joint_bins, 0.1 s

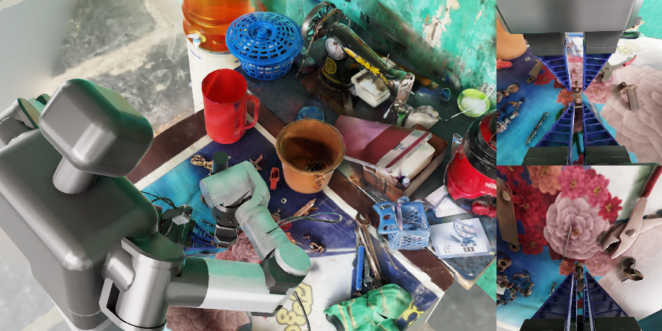R joints -59 -41 65 -107 -62 85 37, 288 -84 26, 0 0 -100, -78 -63 0, 23. L joints -32 41 -90 -106 -59 37 -8, 267 -59 9, 56 -74 -38, -79 -61 0, 15. Camera -202 -676 1540, 38 40 -83, 72 -69 0

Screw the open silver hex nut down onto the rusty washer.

124 126 124 124 123 133 131 54 128 128 128 128 128 128 128 0
